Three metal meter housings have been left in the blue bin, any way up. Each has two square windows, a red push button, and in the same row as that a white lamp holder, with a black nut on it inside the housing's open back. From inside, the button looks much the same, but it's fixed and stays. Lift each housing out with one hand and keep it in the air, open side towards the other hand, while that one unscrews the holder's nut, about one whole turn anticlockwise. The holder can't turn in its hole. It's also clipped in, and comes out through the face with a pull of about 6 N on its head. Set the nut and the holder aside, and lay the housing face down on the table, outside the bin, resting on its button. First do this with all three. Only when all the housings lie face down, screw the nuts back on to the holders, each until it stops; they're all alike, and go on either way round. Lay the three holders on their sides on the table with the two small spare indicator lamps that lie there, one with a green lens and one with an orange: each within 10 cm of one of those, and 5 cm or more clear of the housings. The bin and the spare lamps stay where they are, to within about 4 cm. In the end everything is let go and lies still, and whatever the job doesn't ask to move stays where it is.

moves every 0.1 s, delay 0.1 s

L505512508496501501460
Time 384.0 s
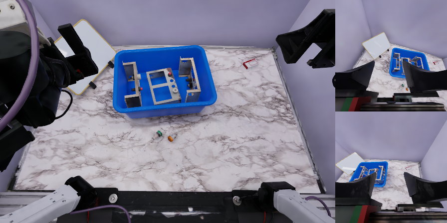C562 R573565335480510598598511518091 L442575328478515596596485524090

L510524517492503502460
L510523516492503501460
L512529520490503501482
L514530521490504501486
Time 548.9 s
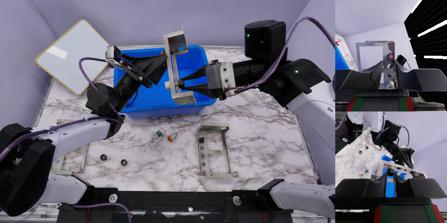C562 R510596320404526494478436574020 L498593344560458568476409465037

R503496497
R502496498
R501497499
R500497499
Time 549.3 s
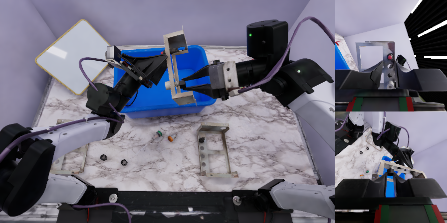C562 R511595320404526493478436574020 L498593344560458568476409465037

R499498500
R499498500
R500498500
R500497500
R500498500
R499498500
hold
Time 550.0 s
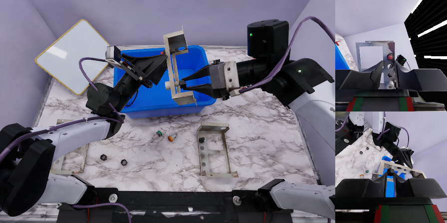C562 R511595320404525493478436574020 L498593344560458568476409465037

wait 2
R509498501498501500490
R517497501496501499490
R538499504488505496490
R554502507481509493490
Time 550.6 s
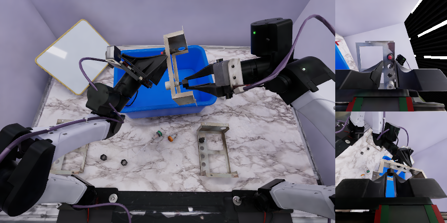C562 R515592320403525494479438576020 L498593344560458568476409465037

R560527514478517484490
R557553517476522477490
R553574517475524471490
R554580519476525468490
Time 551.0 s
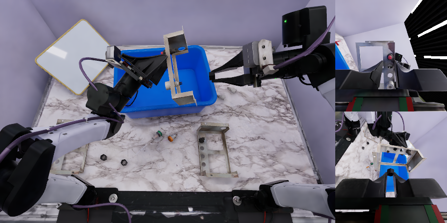C562 R532595326407536507489454588020 L498593344560458568476409465037

R559583522477527466490 L503511500493497501490
R562586524477527465490 L505521499486495502490
R563585522476527465490 L509534496478491505490
R564583521476527465490 L513543492473489508490
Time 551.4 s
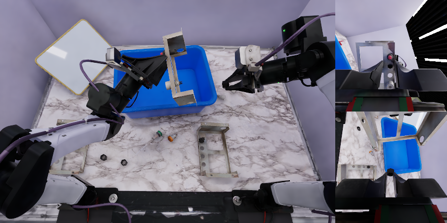C562 R547613333423561519501471596020 L499597344558466574479406473037

R566581520477527464490 L513539491476489509490
R567580518477527464490 L510536493479489510490
R567578516478526464490 L505533498483490510490
R568576516478526464490 L503530500486491510490
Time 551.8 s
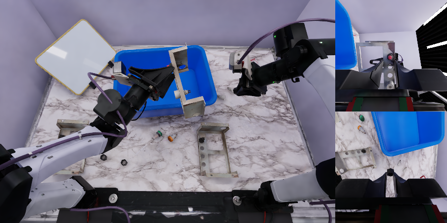C562 R562632340447583520518488598020 L503605340553485583487401491037

R568574516480524464490 L501522500491494507490
R567571517481523464490 L501513499495497505490
R563565518484521466490 L501504498
R559559519486519468490 L502499496
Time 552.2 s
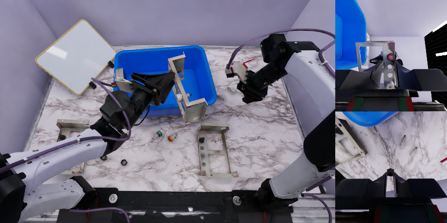C562 R578653344475597506536503593020 L502611341549496587494400499037

R547550516491515474490 L503496496
R537544511495511479490 L503494495
R525536505498507485490 L503494495
R518532501499504489490 L502495496
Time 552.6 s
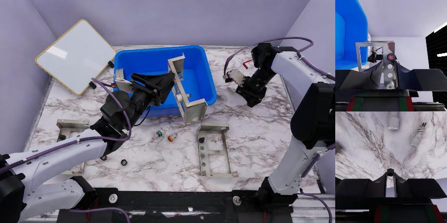C562 R587666350492600501546502589020 L503611340549496587495400499037

R514530495497503492490 L501497498
R512530492496502493490
R512524491496502493490
R511519490496502493490
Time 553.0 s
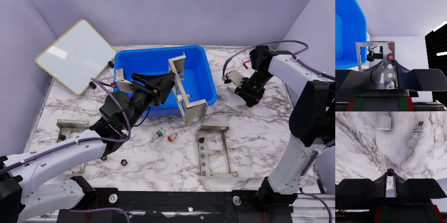C562 R588670351493600503547500588020 L503610340549495587494400498037

R511516490495502493490
R511515489495502493490
R511515488495502493490
R511515488495502493490
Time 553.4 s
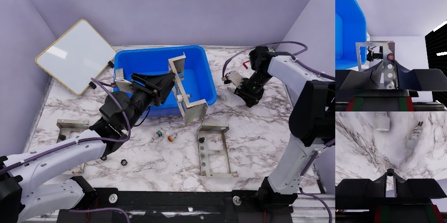C562 R588671351494600504547500588020 L503610340549495587494400498037

R509513489495502494490
R507509493496501496490
R504504497
R502500499
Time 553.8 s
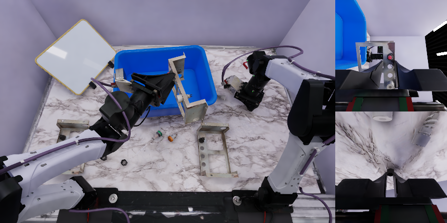C562 R590674349499600499548502588020 L503610340549495587494400498037

hold
hold
hold
R499499500500500501537
R499499500500500501537
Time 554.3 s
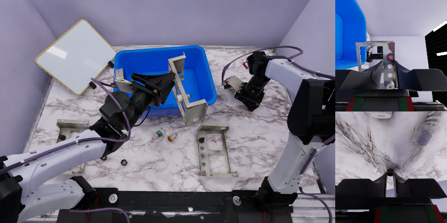C562 R591675349499600499548501588022 L503610340549495587494400498037

R499499500500500501534
hold
hold
hold
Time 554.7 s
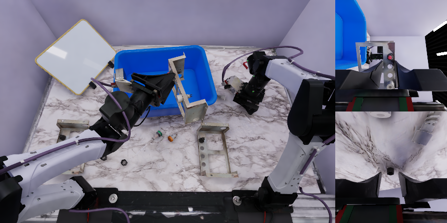C562 R591675349499600499548501587056 L503610340549495587494400498037

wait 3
R499488501
R499478500
R493461499503505504500
R486445499507511509500
R472440496512523518500
R461439492515532525500
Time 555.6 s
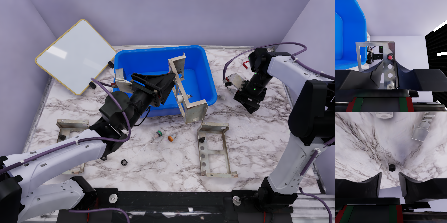C562 R588666348494600501555502584056 L503610340549495587494400498037

R454445490515537531500
R450455486513537534500
R448462486509535537500
R446461490508533540500
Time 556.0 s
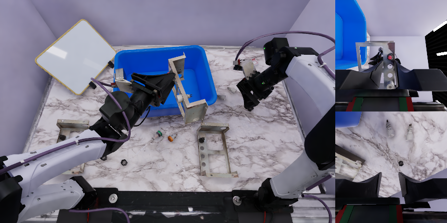C562 R577651342472594521578510561056 L503610340549495587494400498037

R446457494507530543500
R446453495506527545500
R445450495503523546500
R443448494500520548500
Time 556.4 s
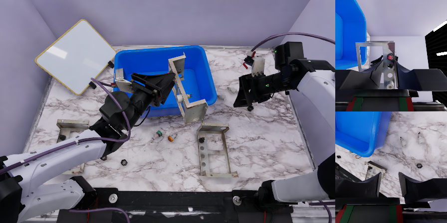C562 R564641338449578536584538538056 L503610340549495587494400498037

R443446493496514548500
R443444492494510549500
R443441491491504548500
R441438488489499548500
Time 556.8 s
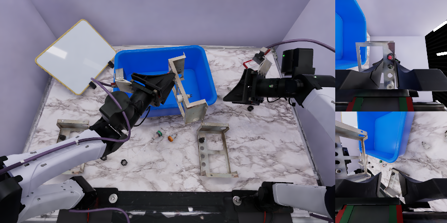C562 R552630336428553544566572520056 L503610340549495587494400498037

R439436485487492545500
R439436482486488542500
R447442481487485536500
R454450479489484530500
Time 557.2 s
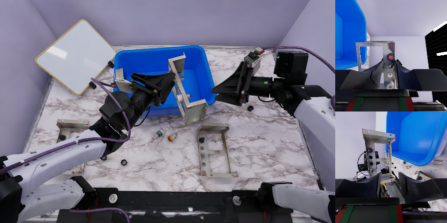C562 R535617332410527534531595509056 L503610340549495587494400498037

R466461482492485523500
R474470485494487518500
R483481491497491511500
R489488494499494507500
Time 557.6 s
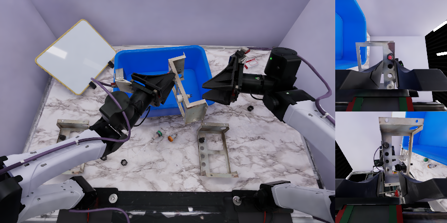C562 R527609329403511522512599502056 L503610340549495587494400498037

R493492495502496504500
R494495496503496503500
R494497495503496502500
R495498496503497501500
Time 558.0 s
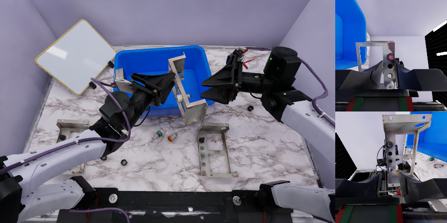C562 R526607329403509521509600501056 L503610340549495587494400498037

R495500496503497501500
R497501498
hold
hold
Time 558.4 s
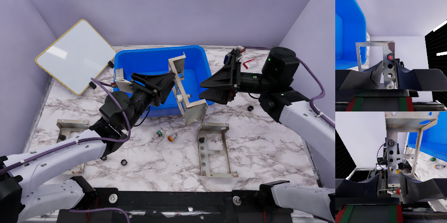C562 R525607328402507519508600504056 L503610340549495587494400498037

hold
hold
hold
R490504496499499502500
R482508493498498503500
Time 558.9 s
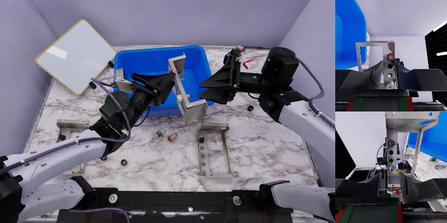C562 R525607328402507518508600504056 L503610340549495587494400498037

R477510492497497504500
R481505498498500503500
R486499503501503502500
R492495505502504501500
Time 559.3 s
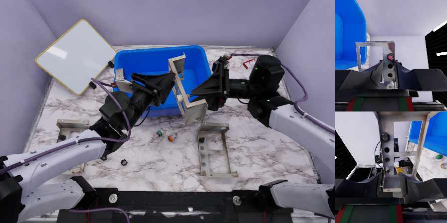C562 R518611324401505512505600500056 L503610340549495587494400498037

R496495505502504501500
R499497506501504500500
R500497506501504500500
R496498504501503500500
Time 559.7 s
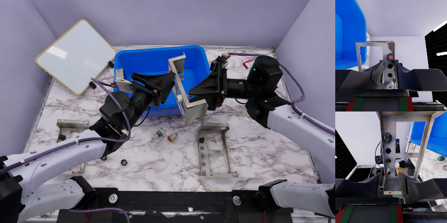C562 R517610324401504512505600502056 L503610340549495587494400498037

R493498503501503500500
R490498501
R490499501
R491499502501503500500
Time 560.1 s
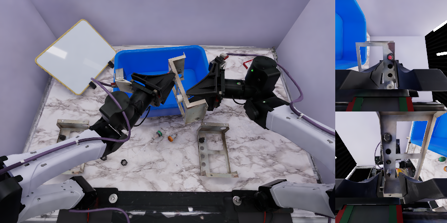C562 R514610323401504513505600502056 L503610340549495587494400498037

R492499502500503500500
R492500502500503500500
R492500502
R494500503
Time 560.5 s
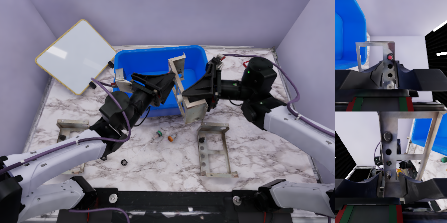C562 R512610322401504513505600502056 L503610340549495587494400498037

R497500504
R499500505
R500500504
R500500504
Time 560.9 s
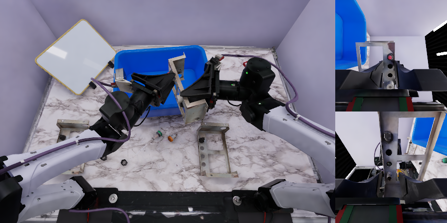C562 R511610322401504513505600502056 L503610340549495587494400498037

R500500504
R500500504
R500500503
hold
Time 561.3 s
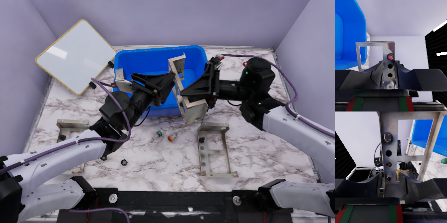C562 R511610323401505515505600502056 L503610340549495587494400498037

hold
hold
R500500500500500500460
R500500500500500500460
